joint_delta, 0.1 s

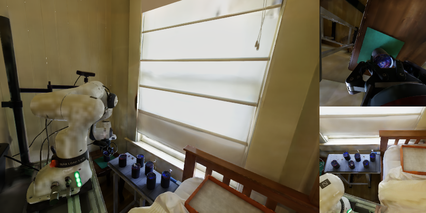R joints 58 80 4 -81 -16 160 41, 269 555 -215, 0 0 -100, -57 82 0, 62. Camera -13 -613 556, 59 78 -22, 81 -58 7

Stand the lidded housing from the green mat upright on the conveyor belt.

R499485500484500501501459
